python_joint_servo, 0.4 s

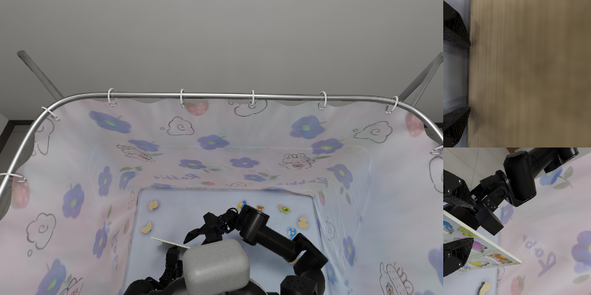R joints -28 -30 51 -127 -26 48 57, 198 131 233, -41 81 -42, 91 34 -22, 47. L joints 51 29 -12 -132 22 25 17, 221 168 7, 67 -20 -71, -23 -97 5, 88. Camera 77 -24 1343, 49 1 -87, 1 -100 0
right.servo_j([-0.495, -0.522, 0.897, -2.215, -0.460, 0.842, 0.993])
right.gripper.move(0.047)
left.servo_j([0.894, 0.511, -0.210, -2.305, 0.377, 0.441, 0.296])
left.gripper.move(0.088)

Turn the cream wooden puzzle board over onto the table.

right.servo_j([-0.498, -0.519, 0.919, -2.214, -0.454, 0.835, 1.003])
right.gripper.move(0.046)
left.servo_j([0.905, 0.511, -0.210, -2.290, 0.371, 0.407, 0.284])
